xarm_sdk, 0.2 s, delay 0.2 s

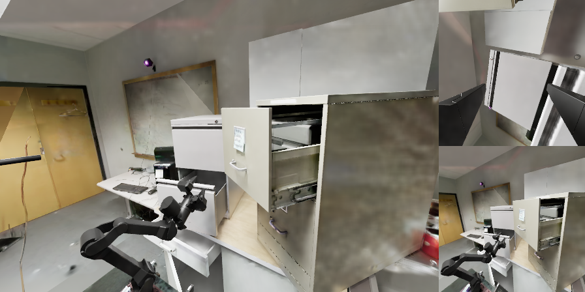R 332 -40 391, 89 10 45, 46 -10 -88, 86. Camera -264 -572 759, 81 55 -23, 55 -83 -5
arm.set_servo_cartesian([331.8, -39.9, 390.8, -63.0, -7.5, -87.6])
arm.set_gripper_position(850)

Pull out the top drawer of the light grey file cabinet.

arm.set_servo_cartesian([395.4, -21.7, 473.1, -59.6, -34.8, -97.1])
